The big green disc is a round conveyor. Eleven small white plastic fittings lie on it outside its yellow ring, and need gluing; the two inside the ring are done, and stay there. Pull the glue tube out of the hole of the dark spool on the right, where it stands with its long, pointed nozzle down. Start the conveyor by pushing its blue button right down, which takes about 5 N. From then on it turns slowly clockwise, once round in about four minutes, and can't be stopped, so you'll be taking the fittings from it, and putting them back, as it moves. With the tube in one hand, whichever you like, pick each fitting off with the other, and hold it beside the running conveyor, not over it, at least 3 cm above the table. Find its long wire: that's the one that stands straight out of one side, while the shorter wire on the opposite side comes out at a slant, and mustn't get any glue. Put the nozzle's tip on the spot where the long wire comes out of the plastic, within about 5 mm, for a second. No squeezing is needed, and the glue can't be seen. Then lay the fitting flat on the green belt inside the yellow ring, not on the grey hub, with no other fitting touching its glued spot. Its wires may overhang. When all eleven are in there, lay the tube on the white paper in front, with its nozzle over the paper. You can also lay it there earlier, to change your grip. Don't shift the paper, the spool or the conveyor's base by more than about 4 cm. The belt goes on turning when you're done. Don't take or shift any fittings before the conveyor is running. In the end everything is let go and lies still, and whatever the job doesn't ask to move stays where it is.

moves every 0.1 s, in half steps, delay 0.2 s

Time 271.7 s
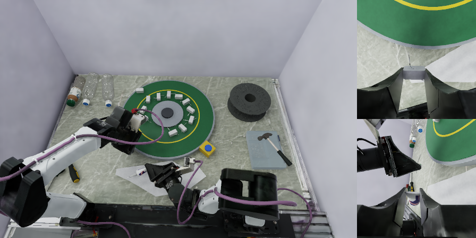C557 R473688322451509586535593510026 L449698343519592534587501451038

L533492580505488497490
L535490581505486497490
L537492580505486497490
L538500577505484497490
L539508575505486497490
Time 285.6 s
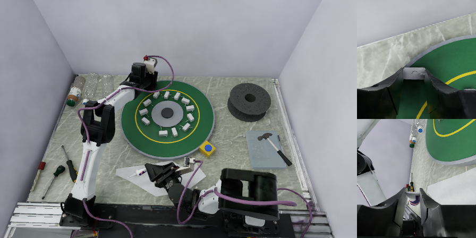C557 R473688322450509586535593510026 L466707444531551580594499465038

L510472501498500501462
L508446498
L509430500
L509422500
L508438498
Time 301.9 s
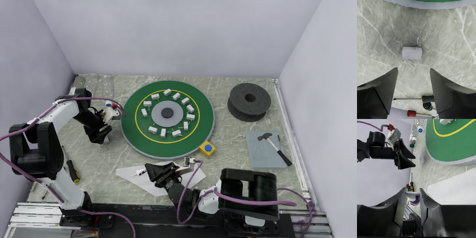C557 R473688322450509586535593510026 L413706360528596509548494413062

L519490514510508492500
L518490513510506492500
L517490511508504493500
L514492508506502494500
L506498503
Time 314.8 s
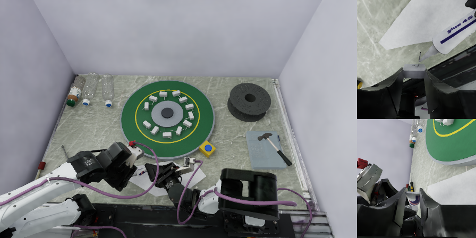C557 R473688322450509586535593510026 L447699309521594526580499439038

L515496515
L518492515
L517488514
L517484514
L514484513
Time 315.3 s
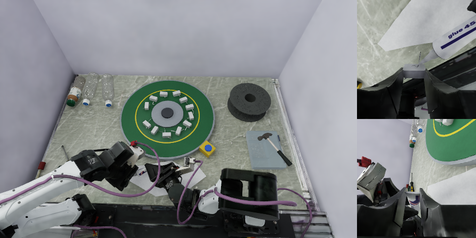C557 R473688322450509586535593510026 L448700309520595524580499440038

L513486511
L510486510
L512486509
L509488509
L505494504
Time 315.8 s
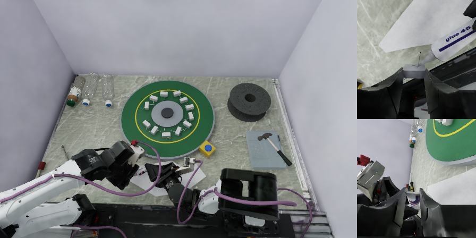C557 R473688322450509586535593510026 L449700310520595525580499440038

hold
hold
hold
hold
hold
hold
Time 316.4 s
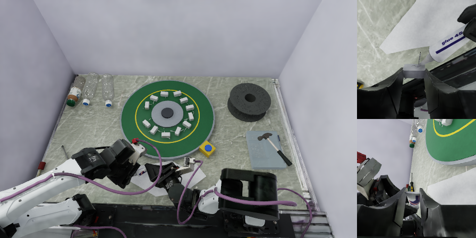C557 R473688322450509586535593510026 L449699311521594526580499440038

hold
hold
hold
hold
hold
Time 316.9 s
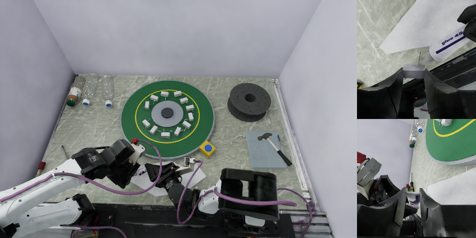C557 R473688322450509586535593510026 L449699311521594526580499440038

hold
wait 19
L494500497
L488500495
L465502487
L445502478
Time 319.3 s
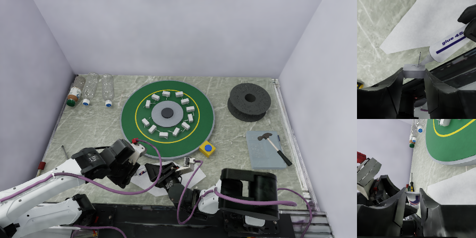C557 R473688322450509586535593510026 L449699311521594526580499440038

L428508473499500503490
L424518469495502507490
L448522492491500509490
L473522517490496508490
L497520548492494507490
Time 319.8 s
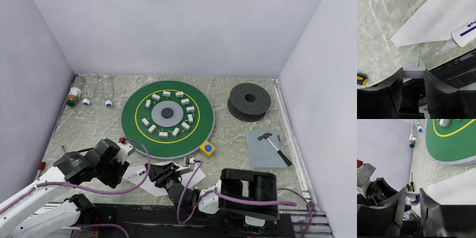C557 R473688322450509586535593510026 L440696311522593531583499445038

L513512568495492503490
L527500590502492499490
L534492600508490493490
L534490600511488494490
L532494599509488495490
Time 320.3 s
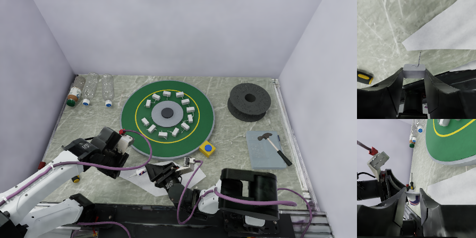C557 R473688322450509586535593510026 L438699320513596525588500453038

L528496596507486496490
L526496597507482496490
L525496596507480496490
L524496594505480497490
L523496595506480499490
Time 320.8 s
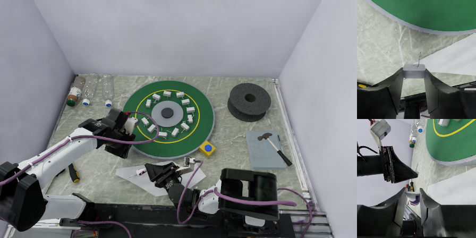C557 R473688322450509586535593510026 L444698338512595528592500461038

L520498594506480499490
L519498592507478501490
L516498592505478502490
L516498592505478502490
L515498590504478503490
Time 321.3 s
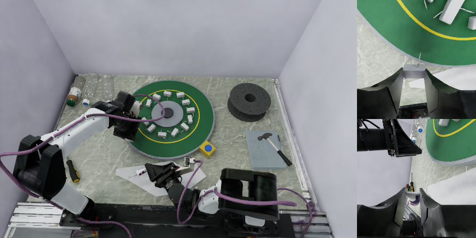C557 R473688322450509586535593510026 L449697357510595531596499472038

L511502583502476504490
L509502579500476504490
L508504576499476503490
L507504574499476503490
L507504574499476503490
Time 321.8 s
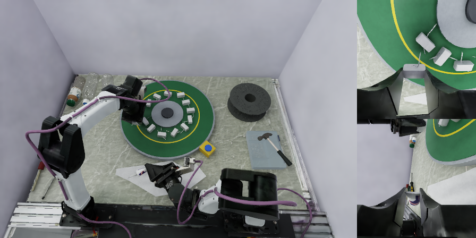C557 R473688322450509586535593510026 L454696376507593535599498484038

L508506573498478505490
R500498500497500499500 L507514567498478505490
R500496500496500500500 L504522562497478506490
R505494502480500497500 L497538536496480505490
R510488501469500497500 L493546520496482505490
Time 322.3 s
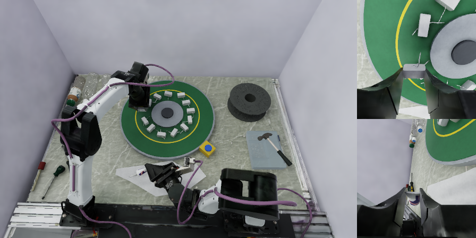C557 R473689322451510586536593510026 L458696394504592539600497495038

R520486503456500495500 L488550500494488506490
R529496507450502491500 L490548499497492506490
R542526506445502483500 L490546499498494505490
R549546502441502476500 L492546498498496505490
R554552498440502474500 L493540499
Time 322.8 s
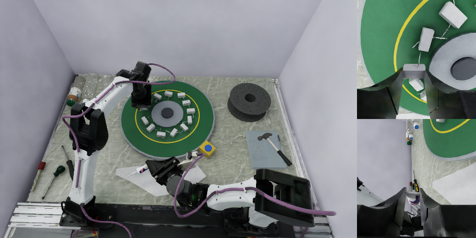C557 R475682322450524583534594494026 L459701398501593537600498503038

R554542495439502476500 L494534501
R556534494440504478500 L494530501
R557528491441504480500 L493528499
R556528490441506480500 L493528499
R557530487441506480500 L492526498498496505490
